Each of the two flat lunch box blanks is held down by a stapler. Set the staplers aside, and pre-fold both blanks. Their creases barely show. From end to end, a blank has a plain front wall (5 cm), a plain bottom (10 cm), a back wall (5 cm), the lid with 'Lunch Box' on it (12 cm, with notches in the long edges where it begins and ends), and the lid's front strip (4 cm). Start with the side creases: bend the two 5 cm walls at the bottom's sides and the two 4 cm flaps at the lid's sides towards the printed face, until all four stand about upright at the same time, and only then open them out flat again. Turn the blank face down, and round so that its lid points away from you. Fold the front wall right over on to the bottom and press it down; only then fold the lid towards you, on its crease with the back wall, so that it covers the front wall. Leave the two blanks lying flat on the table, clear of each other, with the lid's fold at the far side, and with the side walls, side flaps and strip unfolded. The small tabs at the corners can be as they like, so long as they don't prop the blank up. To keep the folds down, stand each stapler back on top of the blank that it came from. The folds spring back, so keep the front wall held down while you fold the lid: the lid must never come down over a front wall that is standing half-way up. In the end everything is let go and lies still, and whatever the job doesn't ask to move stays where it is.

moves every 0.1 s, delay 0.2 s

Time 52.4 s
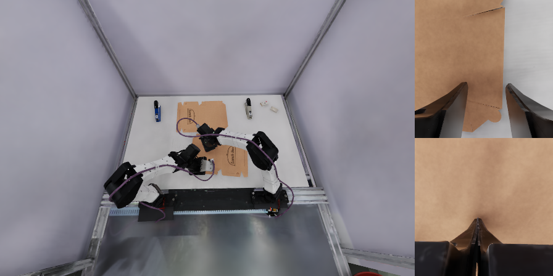C561 R498736360475592530589510544000 L491731326559581504491512401044

R500509499497499499500 L499502500
R500509499497499499500
R500509499497499499500
R500509499497498499500 L500503501
R500509499497498499500 L500506501
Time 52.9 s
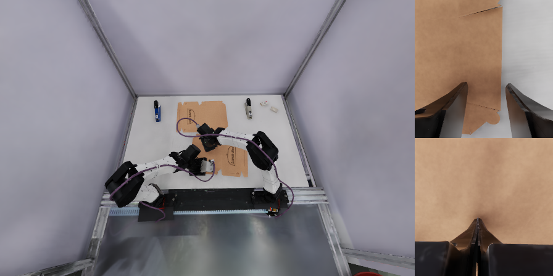C561 R498736360475592530589510544000 L491732325558581504491511401044

R500508500497499499500 L500507501
R500509499497499499500 L500508501
R500508499497499499500 L500507502
R500509499497499499500 L501506502
R500509499497499499500 L499505501
R500509499497498499500 L498505500
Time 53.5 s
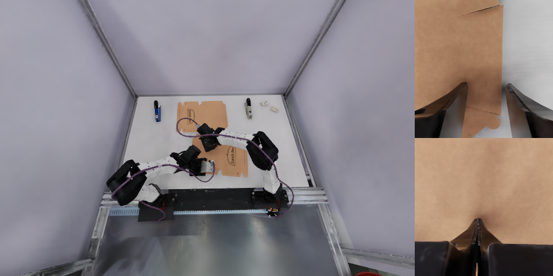C561 R498736360475592530589510544000 L491735325558581504491511401044

R500508499497499499500 L496505499
R500509499497499499500 L496505498
R500509499497499499500 L496505498
R500509499497499499500 L496505498
R500509499497498499500 L496505498
R500509499497499499500 L496505498
R500509499497499499500 L497505501
R500508499497499499500 L497505505
R500509499497499499500 L498504509
R500509499497499499500 L497504511498501502500
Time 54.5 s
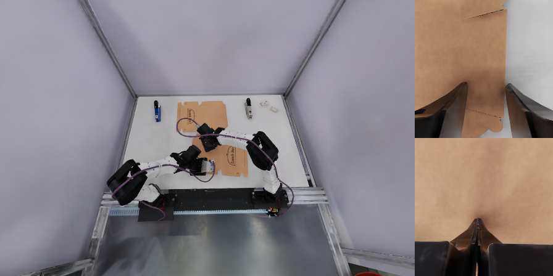C561 R498736360475592530589510544000 L492735326560580505491513401044

R500509499497499499500 L497501511
R500509499497499499500 L498498511502502502500
R500509499497499499500 L498495511504502502500
R500509500497499499500 L498493511504501502500
R500509499497498499500 L498491512504500502500
